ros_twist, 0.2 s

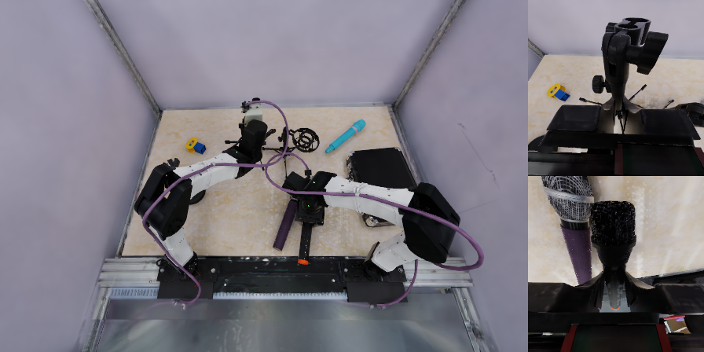R 151 -103 62, 14 -6 -99, -19 -98 3, 36. L 464 87 180, 95 6 -30, 6 -100 -1, 14. Camera -109 18 862, 49 4 -87, 1 -100 -4

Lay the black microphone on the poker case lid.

right_twist: {linear: {x: 0.003, y: 0.002, z: 0.061}, angular: {x: 0.01, y: -0.01, z: 0.00}}
right_gripper: {position: 0.000}
left_twist: {linear: {x: 0.112, y: -0.037, z: -0.002}, angular: {x: -0.02, y: -0.02, z: -0.07}}
left_gripper: {position: 0.000}
